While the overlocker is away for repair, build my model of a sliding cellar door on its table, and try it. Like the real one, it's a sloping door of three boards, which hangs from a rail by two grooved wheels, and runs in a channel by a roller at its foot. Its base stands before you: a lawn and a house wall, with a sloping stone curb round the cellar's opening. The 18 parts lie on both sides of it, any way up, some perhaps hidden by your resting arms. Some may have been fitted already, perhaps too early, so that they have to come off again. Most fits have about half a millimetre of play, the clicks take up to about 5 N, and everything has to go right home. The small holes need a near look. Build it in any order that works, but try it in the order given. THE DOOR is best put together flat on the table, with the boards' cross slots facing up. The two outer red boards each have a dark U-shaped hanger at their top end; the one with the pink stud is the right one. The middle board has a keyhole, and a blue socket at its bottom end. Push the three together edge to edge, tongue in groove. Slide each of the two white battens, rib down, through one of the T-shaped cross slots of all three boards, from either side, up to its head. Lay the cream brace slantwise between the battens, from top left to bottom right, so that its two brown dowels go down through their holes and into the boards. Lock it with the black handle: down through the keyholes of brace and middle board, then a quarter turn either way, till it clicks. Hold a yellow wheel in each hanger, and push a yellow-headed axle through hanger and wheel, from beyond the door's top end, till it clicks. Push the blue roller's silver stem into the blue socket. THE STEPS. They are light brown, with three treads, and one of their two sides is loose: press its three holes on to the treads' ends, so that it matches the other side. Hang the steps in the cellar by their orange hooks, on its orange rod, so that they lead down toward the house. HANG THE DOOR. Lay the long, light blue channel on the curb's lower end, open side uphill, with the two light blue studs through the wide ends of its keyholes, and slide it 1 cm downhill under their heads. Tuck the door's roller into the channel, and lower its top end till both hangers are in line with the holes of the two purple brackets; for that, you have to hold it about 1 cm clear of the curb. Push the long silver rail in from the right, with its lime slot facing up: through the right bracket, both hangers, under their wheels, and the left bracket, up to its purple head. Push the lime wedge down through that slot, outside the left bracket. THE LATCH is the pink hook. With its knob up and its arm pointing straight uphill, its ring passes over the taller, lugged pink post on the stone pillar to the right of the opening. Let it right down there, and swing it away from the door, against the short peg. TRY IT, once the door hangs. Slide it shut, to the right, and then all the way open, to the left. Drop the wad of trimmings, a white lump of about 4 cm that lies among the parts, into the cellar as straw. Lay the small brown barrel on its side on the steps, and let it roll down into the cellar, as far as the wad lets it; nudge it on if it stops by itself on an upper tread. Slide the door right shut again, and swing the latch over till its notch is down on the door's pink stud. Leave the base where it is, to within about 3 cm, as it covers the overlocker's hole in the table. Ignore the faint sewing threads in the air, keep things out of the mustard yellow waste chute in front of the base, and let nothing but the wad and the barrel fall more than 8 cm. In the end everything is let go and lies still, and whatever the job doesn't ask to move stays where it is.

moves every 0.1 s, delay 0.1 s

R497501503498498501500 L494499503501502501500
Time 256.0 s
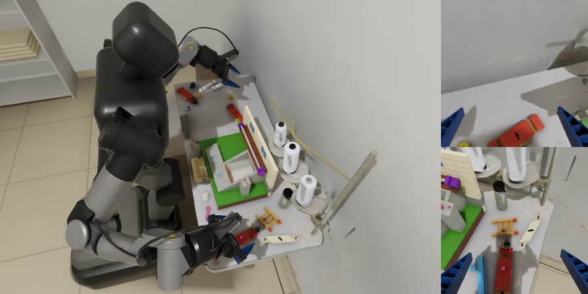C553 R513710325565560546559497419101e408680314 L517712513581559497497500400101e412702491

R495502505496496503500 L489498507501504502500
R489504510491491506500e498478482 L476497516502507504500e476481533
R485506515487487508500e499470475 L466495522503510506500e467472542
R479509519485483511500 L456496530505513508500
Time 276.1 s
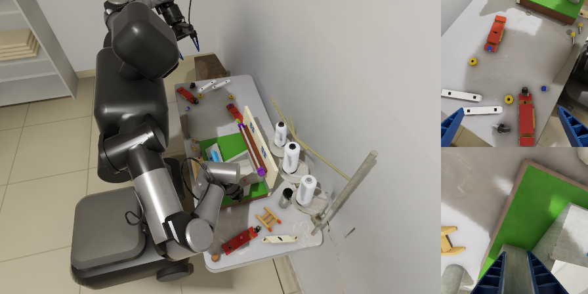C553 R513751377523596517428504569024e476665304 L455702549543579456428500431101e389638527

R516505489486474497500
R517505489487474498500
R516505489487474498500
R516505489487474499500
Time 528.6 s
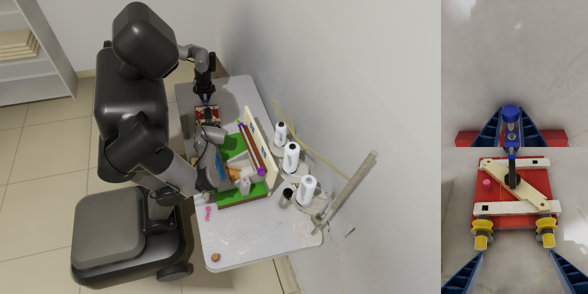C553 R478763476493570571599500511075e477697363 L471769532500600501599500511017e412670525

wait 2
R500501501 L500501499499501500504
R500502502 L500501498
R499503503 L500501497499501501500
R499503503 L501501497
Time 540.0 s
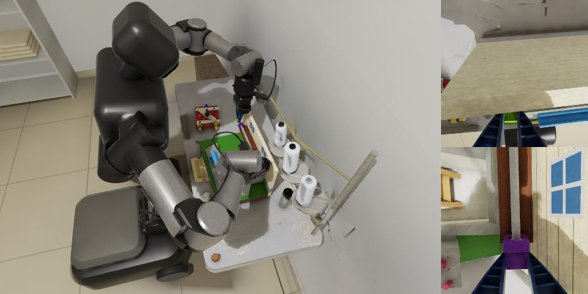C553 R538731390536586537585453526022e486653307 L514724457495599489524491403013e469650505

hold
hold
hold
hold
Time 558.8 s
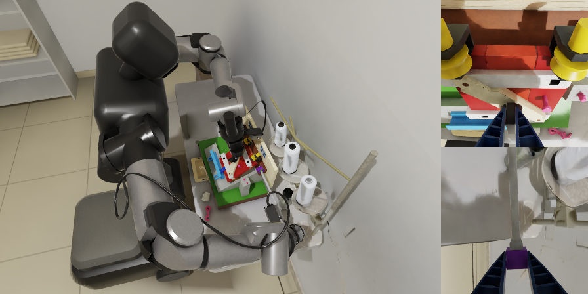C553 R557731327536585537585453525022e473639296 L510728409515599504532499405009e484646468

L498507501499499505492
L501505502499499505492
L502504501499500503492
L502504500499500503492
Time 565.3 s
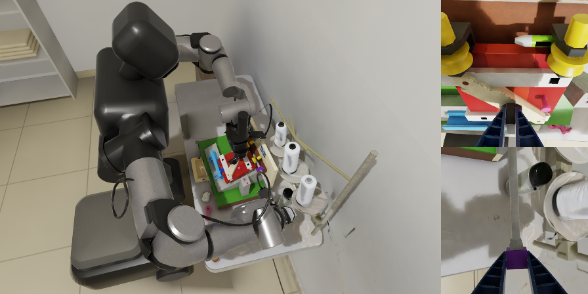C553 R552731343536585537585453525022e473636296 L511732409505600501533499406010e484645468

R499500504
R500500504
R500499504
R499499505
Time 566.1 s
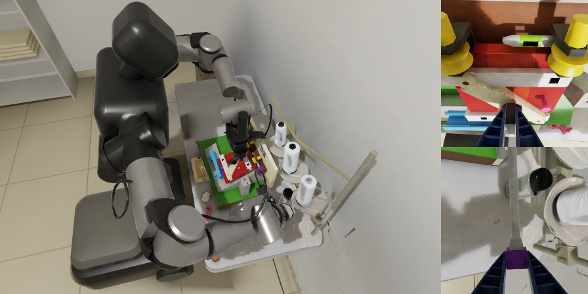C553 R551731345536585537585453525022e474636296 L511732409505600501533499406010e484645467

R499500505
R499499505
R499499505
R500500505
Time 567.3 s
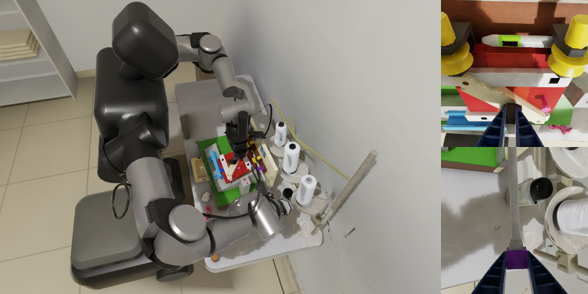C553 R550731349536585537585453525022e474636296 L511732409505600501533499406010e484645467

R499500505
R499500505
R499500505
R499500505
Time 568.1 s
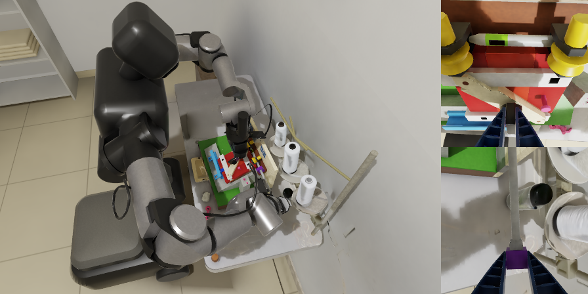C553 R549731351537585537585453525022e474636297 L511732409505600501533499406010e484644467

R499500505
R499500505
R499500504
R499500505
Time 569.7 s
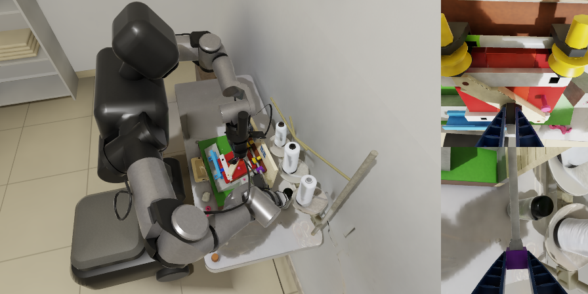C553 R548731356536585537585453525022e475638297 L511732409505600501533499406010e484644467

R500500502e499505500
hold
hold
hold
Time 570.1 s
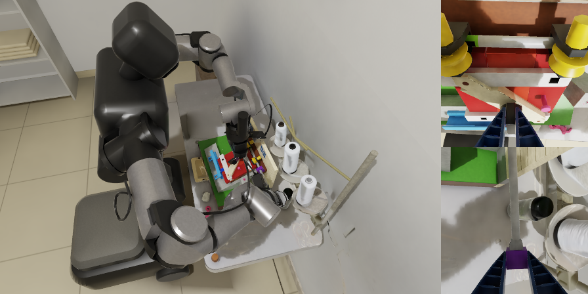C553 R548731356536585537585453525022e475638297 L511732409505600501533499406010e484644467

hold
hold
hold
hold
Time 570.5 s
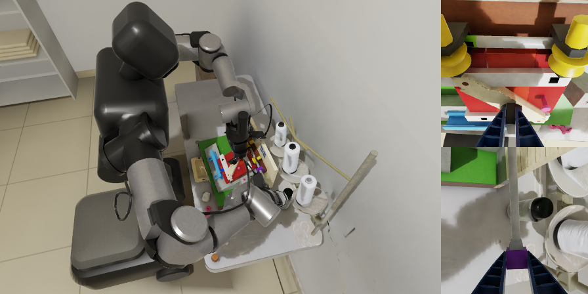C553 R548731357536585537585453525022e475638297 L511732409505600501533499406010e484644467

hold
hold
R499500506 L499500506
R497500512 L497500511
R496500515 L496500514
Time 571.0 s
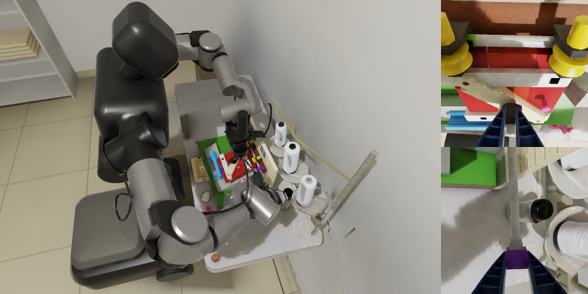C553 R547731359537585537585453525022e475639297 L511732411505600501533499406010e484643469

R495500514 L496501513
R497500508 L498501508
R497500508 L497501508
R497500511 L496500511
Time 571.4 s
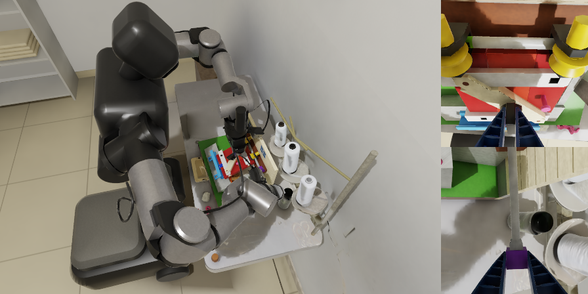C553 R546731363537585537585453525022e476641298 L509731415505600501533499406010e484643474

R496500514 L496501514
R496500513 L497501513
R497500508 L498501508
R497500508 L498500508
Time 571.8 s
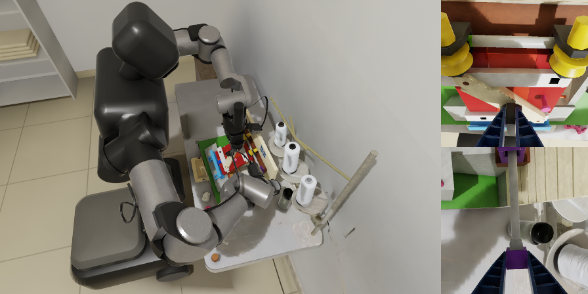C553 R544731368536585538585453525022e477643299 L508732420505600501533499406010e483642478

R498500509 L497500509
R497500510 L497501510
R497500508 L497501509
R498500508 L498501508
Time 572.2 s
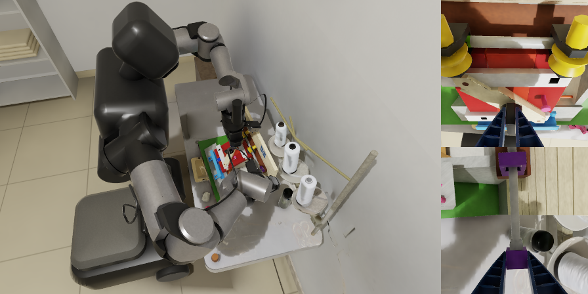C553 R543731372536585537585453525022e478645299 L507731423505600501533499406010e482641482

R498500507 L498501507
R498500505 L498501506
R498500504 L498501505
R499500505 L499500505
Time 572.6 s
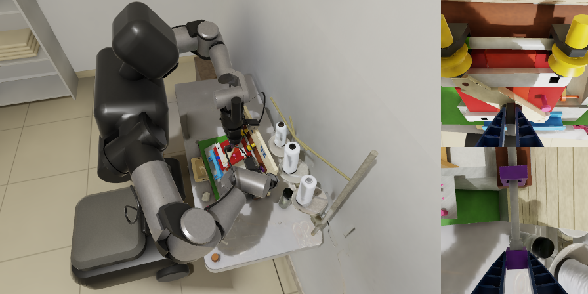C553 R542731374536585537585453525022e479646300 L506731426505600501533499406010e481641484

R499500505 L499500505
R499500504 L499501505e498505505
R499500503 L498501504e498505505
R499500504 L498500504
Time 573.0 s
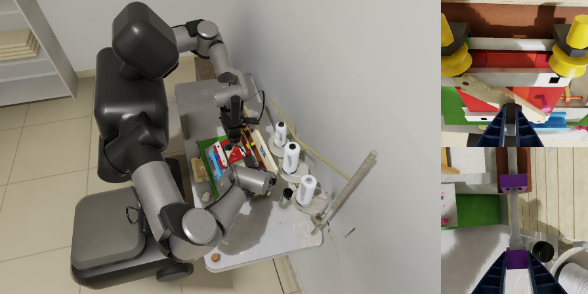C553 R542731376536585537585453525022e480647301 L506732427505600501533499406010e481642486

R499500504 L499500504
R499500503 L500500504
R499500503 L499500504
R499500503e500507501 L499500504
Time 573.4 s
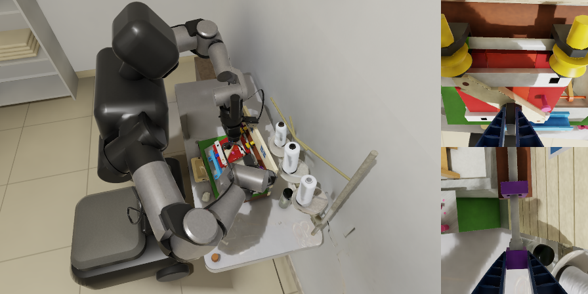C553 R541731378536585537585453525022e480649301 L505731429505600501533499406010e480642487

R499500503 L499500503
R499501503 L499500503
R499501503 L499501504
R499501503 L499501504
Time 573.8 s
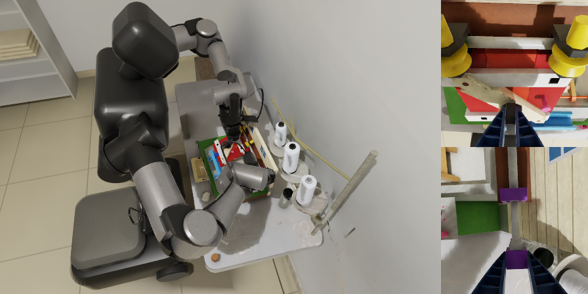C553 R541731379536585538585453525022e480650301 L505731430505600501534499406010e480642488

R499500502 L499501503
hold
hold
hold
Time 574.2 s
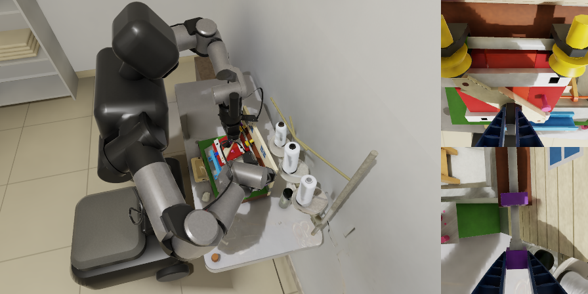C553 R541731380536585537585453525022e480651302 L505732431505600501533499406010e479642489

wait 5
R499500502
R499500503
R499501504
R499501504
R498501504
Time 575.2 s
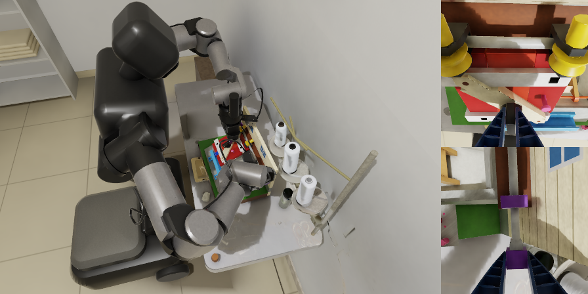C553 R540731381537585537584453525022e481651302 L505732431505600501533499406010e479642489

R498501504
R498501504
R498501504
R498501504
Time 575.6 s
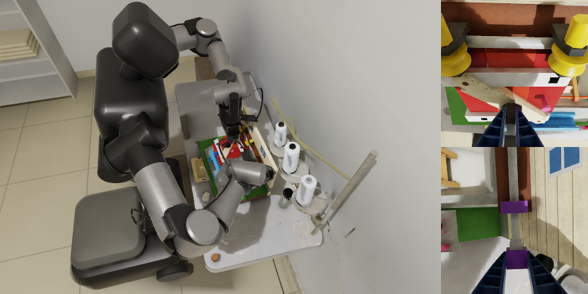C553 R540731382537585537584453525022e481652303 L505732431505600501533499406010e479642489

R498501504
R498501504
R498501504
R498501505
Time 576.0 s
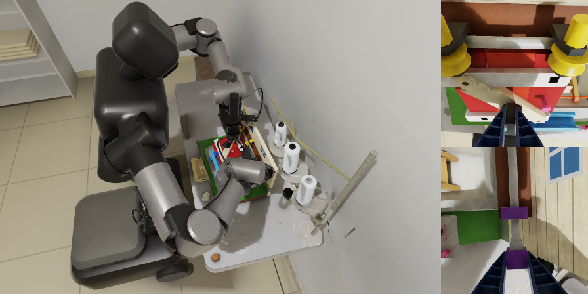C553 R539731384537585537584453525022e482653303 L505732431505600501533499406010e479642489

R498501505
R498501504
R498501504
R498500504
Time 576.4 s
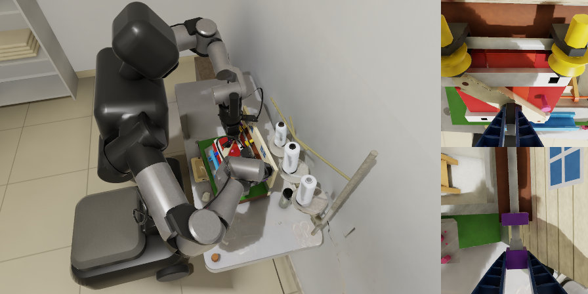C553 R539731385537585537584453525022e482654304 L505732431505600501533499406010e479642489

R498500505
R499500505
R499500504
R499500504
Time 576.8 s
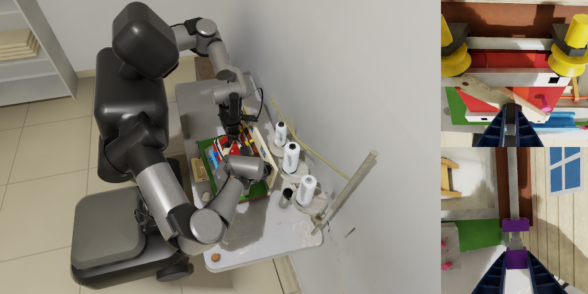C553 R539731386537585537585453525022e483655305 L505732431505600501533499406010e479642489

R499500504
R499501505
R498501505
R498501504
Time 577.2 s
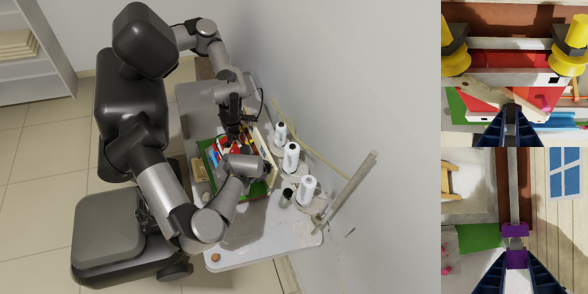C553 R538731388537585537584453525022e483656305 L505732431505600501533499406010e479642489

R498501504
R498501504
R498501505
R498501505
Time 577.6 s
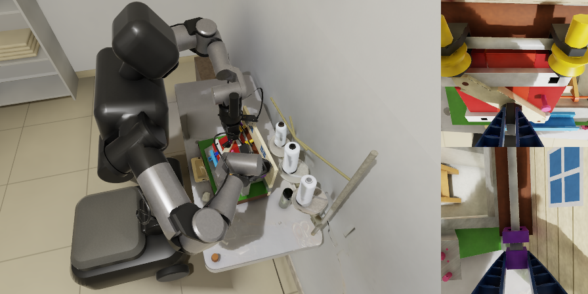C553 R538731389537585537584453525022e484657306 L505732431505600501533499406010e479642489

R498501504
R498501504
R498501504
R498501506
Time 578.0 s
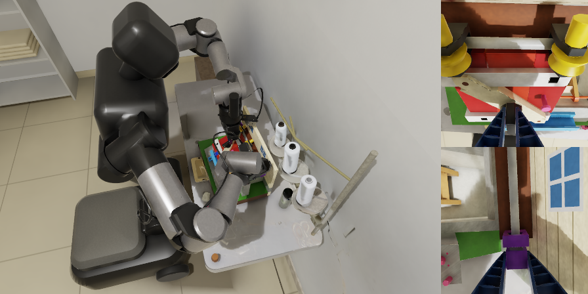C553 R538731390537585536584453525022e484657307 L505732431505600501533499406010e479642489

R500500500500500500490
hold
hold
hold
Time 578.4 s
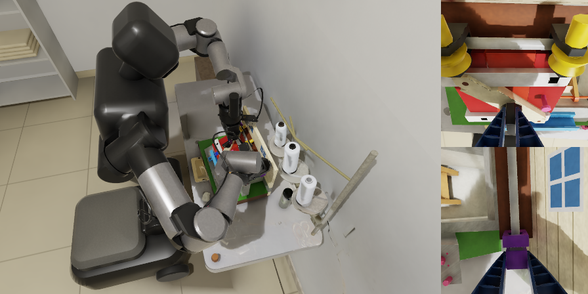C553 R538731390537586536584453525022e484658307 L505732431505600501533499406010e479642489

hold
R499500502
R499500504
R498500505
R498500505
R497500506
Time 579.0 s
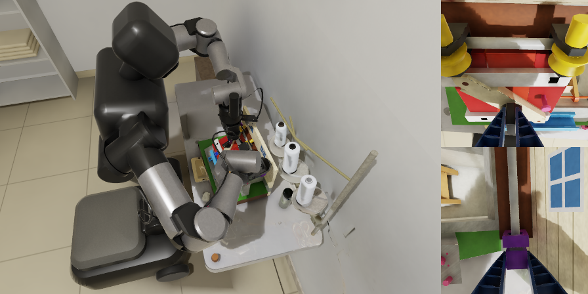C553 R538731390537586535585453525022e484658307 L505732431505600501533499406010e479642489

R497500508
R496500509
R496500509
R497500507
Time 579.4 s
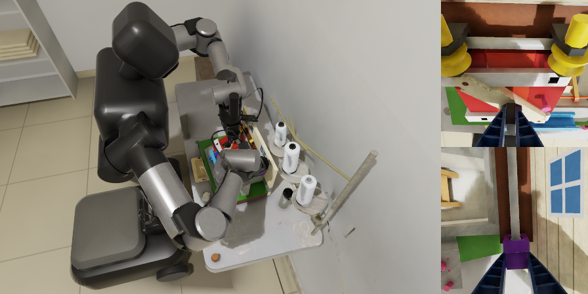C553 R537731391537586535585453525022e485659308 L505732431505600501533499406010e479642489

R497500508502499501490
R500500500500500500490
hold
hold
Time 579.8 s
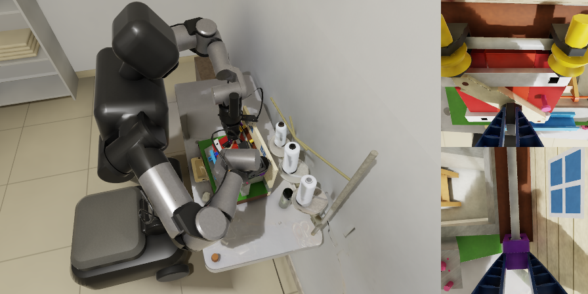C553 R537731391537586535585453525022e485659308 L505732431505600501533499406010e479642489

hold
R500500501500500500514 L500500500500500500514
R500500501500500500508 L500500500500500500508
R500500501500500500505
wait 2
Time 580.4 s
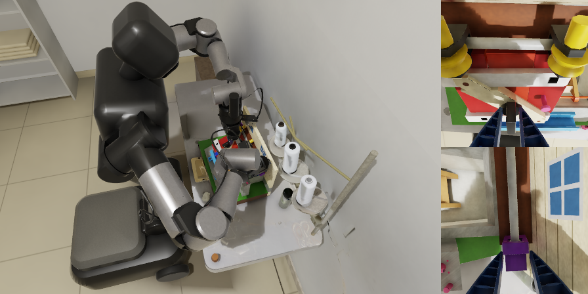C553 R537731391537586535585453525030e485658308 L505732431505600501533499406017e479641490

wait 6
R498496498 L500494501
R496491496 L500489501
R491483491 L500482506
R487478488500500501500 L498478511
R479486484500502504495 L498482522
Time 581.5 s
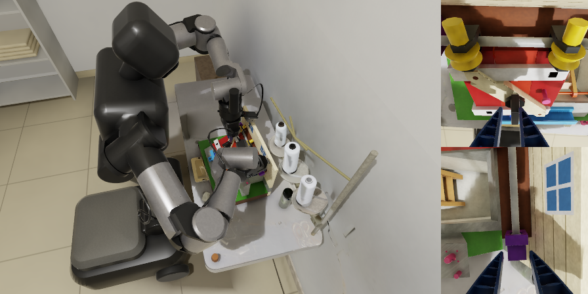C553 R533725389537586535585454525030e483653304 L504725434505600501533499406017e477638493

R473495481500503505495 L497488530
R463513479500504509500 L496498538500500498500
R458526477500506511500 L495506541500501497500
R455533476500507512500e479501488 L498518543501503491513
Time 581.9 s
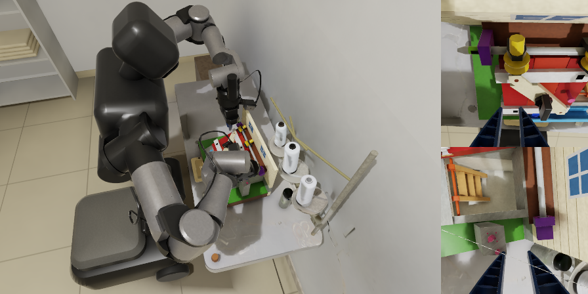C553 R520728381529589534591463518025e477647299 L503723448508600500532498405017e470636505

R454534476499507513500e479503489 L502526542501505486513e468514537
R454534476499507513500 L501535541501507482507e464522536
R455534477499507513500 L504540540502508478500
R453534476498507513500 L501543540503508478500
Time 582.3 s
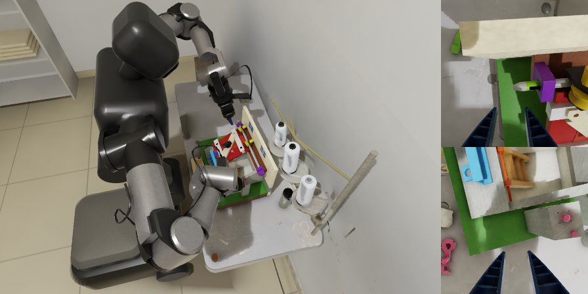C553 R502742372516594531598480509025e470648295 L508736466538592501520493402030e456643518

R454534475498508512500 L500544540503508479500
R458531477498507511500 L500543540504507480500
R476518486498504507500 L496529527503503488500
R479516489499504506500e489508498 L496528526503503488500
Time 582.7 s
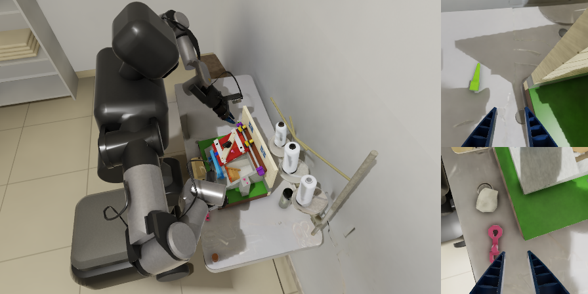C553 R487753363505596527600494501025e465649293 L509750480562578500508494401030e441654525

R485511492500503504500e490506498 L502519518502503489500
R486509493499502504500 L496527525504502491500
R490508495499502503500 L506526527504505483500
R492506496 L499527526504503488500
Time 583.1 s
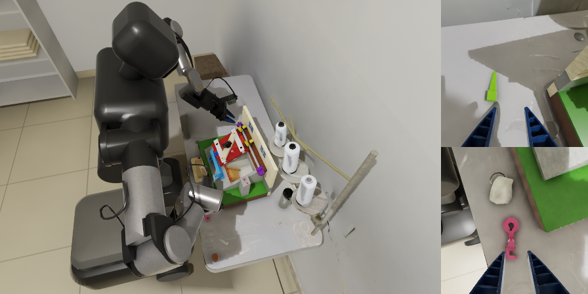C553 R482757361501596526600499498025e462651293 L513758490578562499501498400030e432662526

R497503497 L497520517503501493500
L501508506501500496500
L499504502
hold
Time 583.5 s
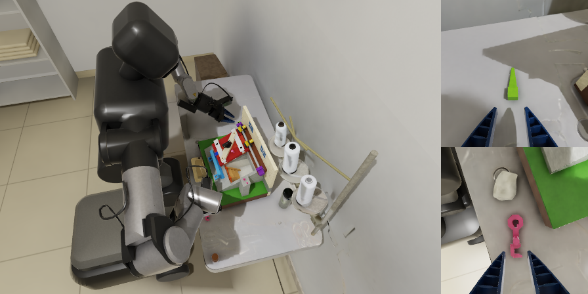C553 R481758360501597526600500497025e462652293 L512763494582557500500501400030e428669524

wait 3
R500504501 L503503499
R500507502 L506505498
R500508503 L508505498
R501508503 L508504499
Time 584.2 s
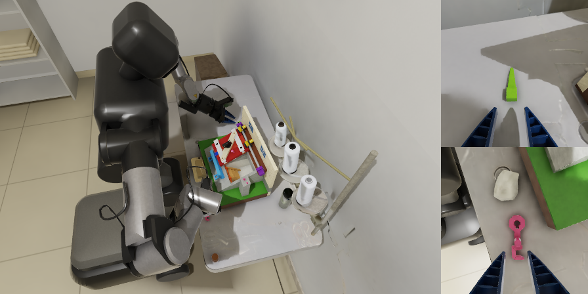C553 R481760361500597526600501497025e461654293 L514765493582557500500501400030e428671523

R501507502 L507503499
R501506502 L506503499
R501505502 L506502500
R501505502 L505502500
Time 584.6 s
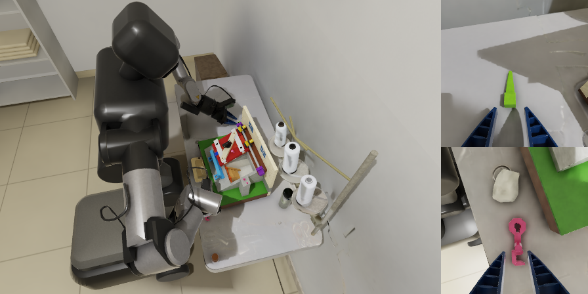C553 R480763362500597526600501497025e461657294 L516766493582557500500501400030e430672522

R501505501 L505502500
R501504501 L505502500
R502503502 L505501500
R502503502 L505501499
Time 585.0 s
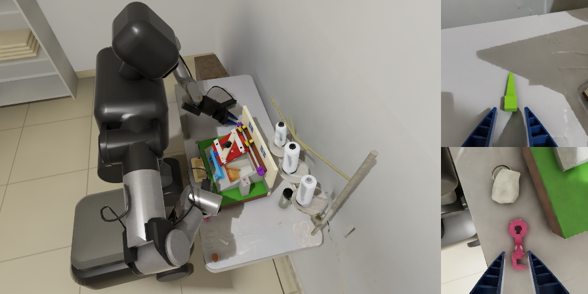C553 R481764362500597526600501497025e461659294 L517767493582557500500501400030e431673521

R501504501 L504501500
R501504501 L504501500
R501503501 L504501500
R501503501 L504501499
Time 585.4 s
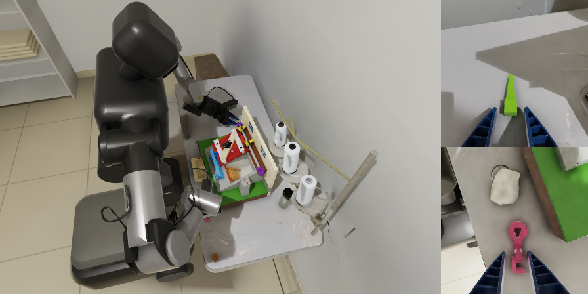C553 R481766362500597526600501497025e460660295 L518768493582557500500501400030e432674521

R501503501 L504501500
R501503501 L504501500
R501503501 L504501500
R501503502 L505501499
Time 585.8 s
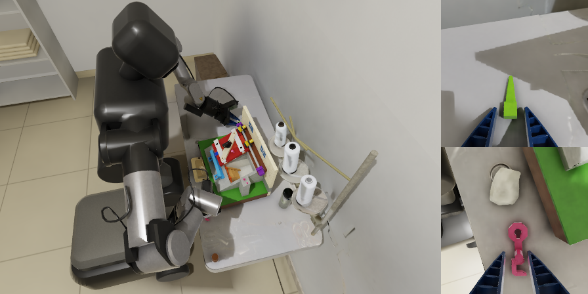C553 R480767363500597526600501497025e460661295 L519769493582557500500501400030e432674520

R501502502 L504501499
R502501500500499499475 L502500500499500500471
R502500500500499499475 L501499500499500500471
R501500500500500500490 L501499501500500500485
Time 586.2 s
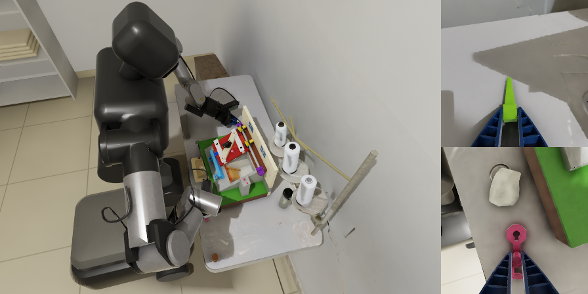C553 R481768363501596526600500497008e460662295 L520769493582557499500499400014e433675520

R501500500500500500492 L501499501500500500488
R501500500500500500492 L501499501500500500488
R501500500500500500492 L501499501500500500488
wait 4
R500494500 L500494500
R500489500 L500488500
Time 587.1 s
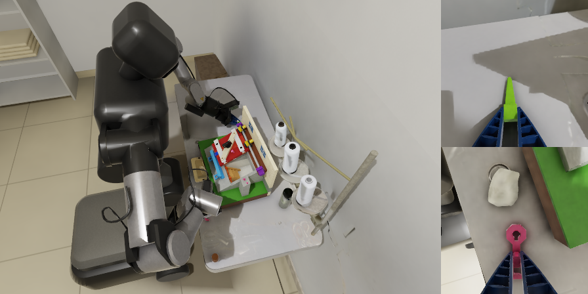C553 R481767363500597526600500497008e461661295 L520768493582558499500499400013e433672521

R502478502499497499492 L499475497500500503490
R504470503499494498492 L496466494499500506490
R511468508499487495492 L496458486496499511490
R509482505499490496492 L495473488497499510490
